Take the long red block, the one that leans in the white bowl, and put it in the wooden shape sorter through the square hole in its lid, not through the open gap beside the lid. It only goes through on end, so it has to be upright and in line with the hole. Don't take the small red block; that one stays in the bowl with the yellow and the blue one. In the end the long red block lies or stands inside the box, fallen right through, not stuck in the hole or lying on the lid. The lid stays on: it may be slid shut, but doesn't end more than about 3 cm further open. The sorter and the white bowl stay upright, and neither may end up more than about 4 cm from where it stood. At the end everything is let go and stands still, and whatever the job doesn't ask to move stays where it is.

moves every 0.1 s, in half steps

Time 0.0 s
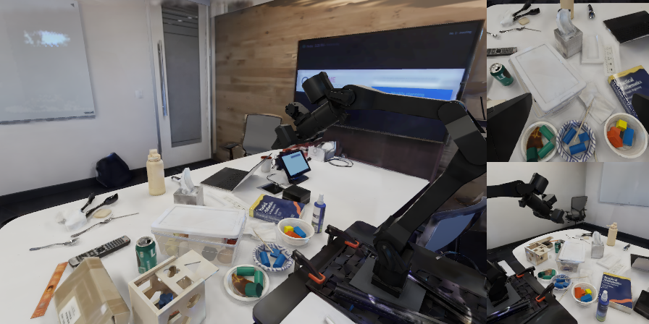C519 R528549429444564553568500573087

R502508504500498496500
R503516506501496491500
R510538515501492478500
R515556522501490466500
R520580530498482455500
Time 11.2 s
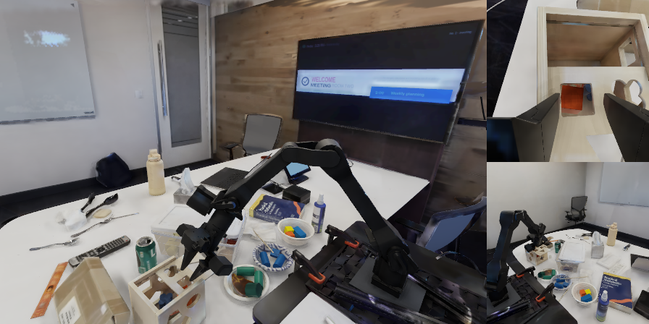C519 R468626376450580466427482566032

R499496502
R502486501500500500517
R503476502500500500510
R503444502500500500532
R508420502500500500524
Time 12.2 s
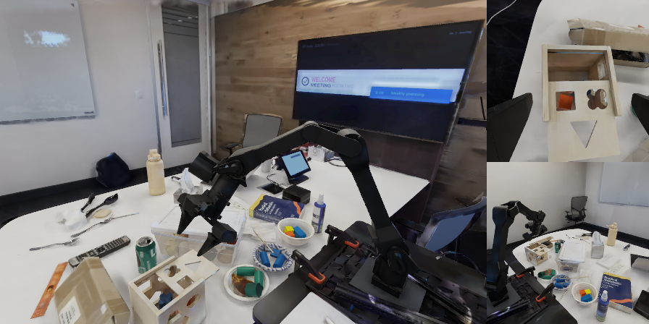C519 R470602377450580466427482566087

R501494503
hold
hold
hold
hold
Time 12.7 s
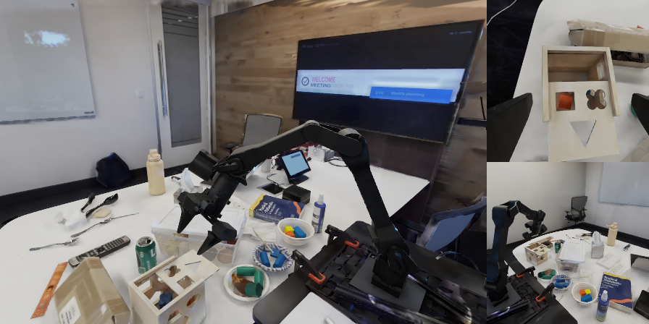C519 R470601377450580466427482566087

hold
hold
hold
hold
hold
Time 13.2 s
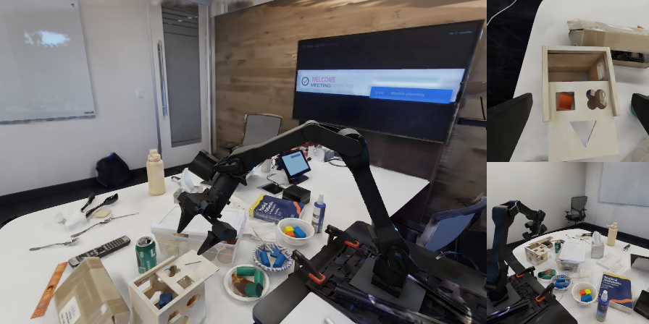C519 R470602377450580466427482566087

hold
hold
hold
hold
hold
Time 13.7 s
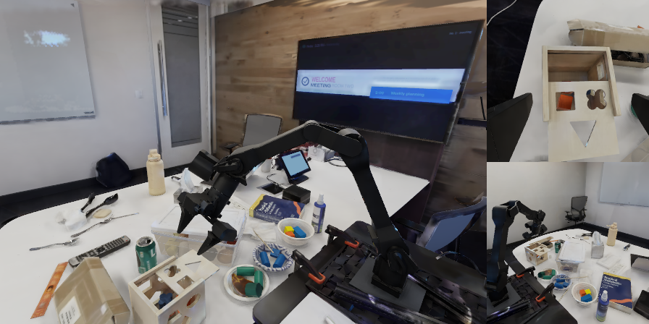C519 R470602377450580466427482566087

done
